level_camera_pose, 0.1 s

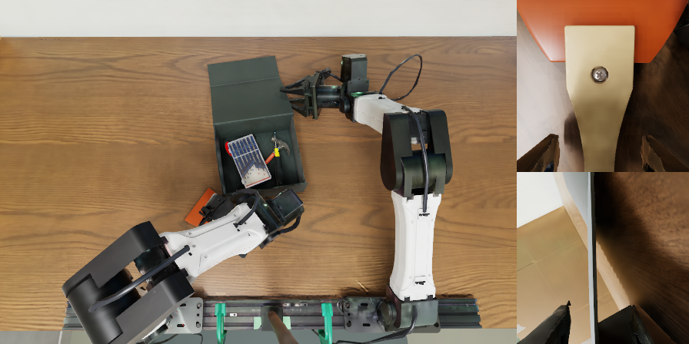R 76 745 473, -93 30 20, 18 88 -45, 37. L -48 769 121, -25 95 16, 55 1 83, 45. Camera 789, 0 94 33, 100 0 0
R519686368407530520518588455037 L488692280475595516555501583045

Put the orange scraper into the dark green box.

R519686368407530520518588455036 L487692280474595516556501583045
